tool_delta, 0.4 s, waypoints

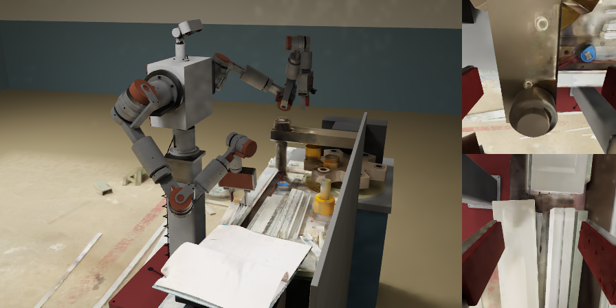R 33 821 1703, 8 96 28, 96 0 -28, 53. L 358 529 2139, 2 100 -3, -34 -2 -94, 84. Camera 902, 0 34 94, 100 0 0

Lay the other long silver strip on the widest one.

R348487457501479498499 L500500500500500500500
